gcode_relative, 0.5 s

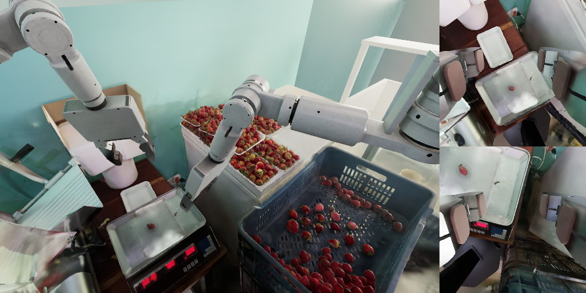R 551 94 249, 26 28 -92, 78 -63 2, 101. L 603 300 393, 37 5 -93, 14 -99 1, 102. Base. Camera 60 0 874, 78 1 -62, 1 -100 -1

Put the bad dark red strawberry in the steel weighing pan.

T1 G91 G1 X-41.6 Y-201.8 Z93.2 A-9.0 B7.3 C-13.2 S100.9
T2 G91 G1 X0.0 Y0.0 Z0.0 A0.0 B0.0 C0.0 S101.5
